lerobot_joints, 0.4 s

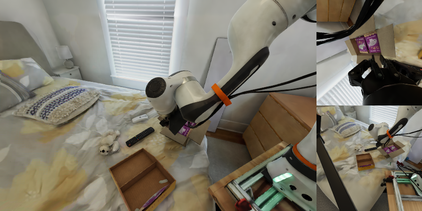R joints 37 23 14 -120 -48 121 68, 431 323 195, 34 -48 -81, -15 82 -55, 28. Camera 26 615 624, 74 -36 -56, -42 -91 4
{"j1.pos": 36.7, "j2.pos": 22.8, "j3.pos": 13.5, "j4.pos": -120.5, "j5.pos": -48.3, "j6.pos": 120.6, "j7.pos": 68.1, "grip.pos": 31}

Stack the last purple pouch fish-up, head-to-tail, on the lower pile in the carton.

{"j1.pos": 39.8, "j2.pos": 23.2, "j3.pos": 18.2, "j4.pos": -118.7, "j5.pos": -24.5, "j6.pos": 121.3, "j7.pos": 101.1, "grip.pos": 39}
